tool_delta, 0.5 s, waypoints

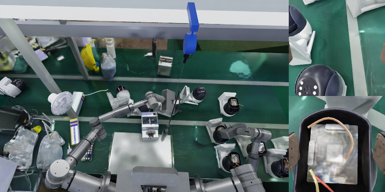R 572 1193 496, -13 90 42, 91 -6 40, 67. L 256 1089 638, 74 65 14, -7 29 -96, 78. Camera 1376, 0 83 55, 100 -1 0

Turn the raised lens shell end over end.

R537486465503496527499
